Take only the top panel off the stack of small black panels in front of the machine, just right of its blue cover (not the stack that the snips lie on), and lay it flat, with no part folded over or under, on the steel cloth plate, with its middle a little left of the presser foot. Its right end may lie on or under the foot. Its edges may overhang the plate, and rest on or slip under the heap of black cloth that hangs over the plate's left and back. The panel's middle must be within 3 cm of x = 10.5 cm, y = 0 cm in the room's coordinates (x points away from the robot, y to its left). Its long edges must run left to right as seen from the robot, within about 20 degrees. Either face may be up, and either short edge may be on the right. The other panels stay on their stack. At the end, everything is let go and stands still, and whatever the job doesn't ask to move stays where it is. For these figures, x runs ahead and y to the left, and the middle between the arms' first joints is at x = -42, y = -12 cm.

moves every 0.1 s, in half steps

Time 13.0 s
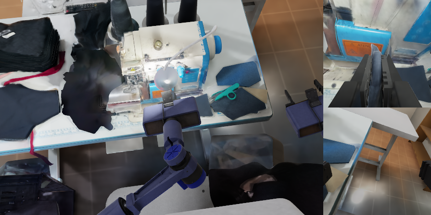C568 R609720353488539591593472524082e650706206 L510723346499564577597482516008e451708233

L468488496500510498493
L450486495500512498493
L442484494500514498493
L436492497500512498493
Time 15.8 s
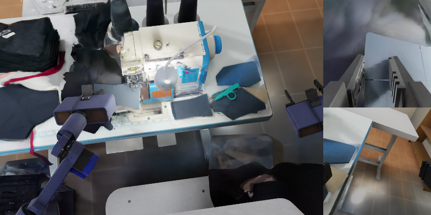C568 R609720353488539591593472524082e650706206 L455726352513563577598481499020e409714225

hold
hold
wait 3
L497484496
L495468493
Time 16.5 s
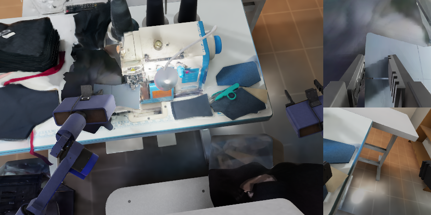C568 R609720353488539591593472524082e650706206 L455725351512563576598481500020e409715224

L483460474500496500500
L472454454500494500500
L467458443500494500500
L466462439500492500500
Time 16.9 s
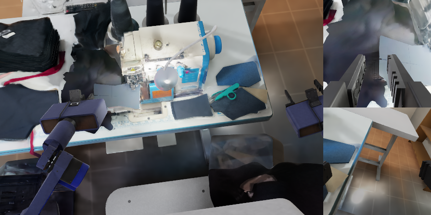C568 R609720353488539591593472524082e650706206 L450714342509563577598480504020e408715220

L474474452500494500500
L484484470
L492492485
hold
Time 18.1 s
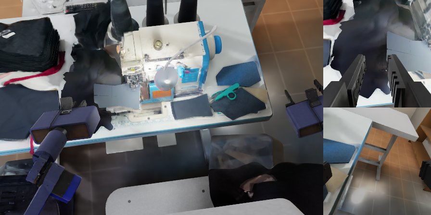C568 R609720353488539591593472524082e650706206 L447711336508563577598480506020e407715216

hold
hold
hold
hold
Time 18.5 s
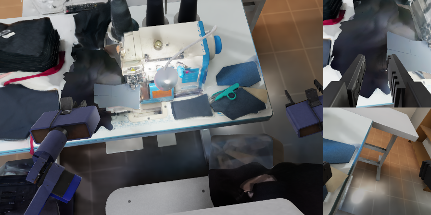C568 R609720353488539591593472524082e650706206 L447711336508563577598480506019e407715216

done
